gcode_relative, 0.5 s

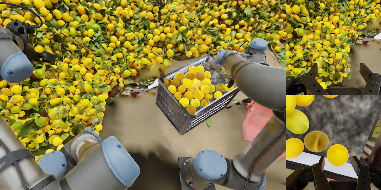R 504 -621 294, 0 0 -100, 72 -69 0, 61. L 378 377 601, 47 -2 -88, 0 -100 2, 88. Camera -154 -26 1125, 57 -3 -82, -2 -100 2

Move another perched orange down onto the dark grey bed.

T1 G91 G1 X-5.3 Y18.9 Z39.2 A0.0 B-0.1 C-8.0 S72.1
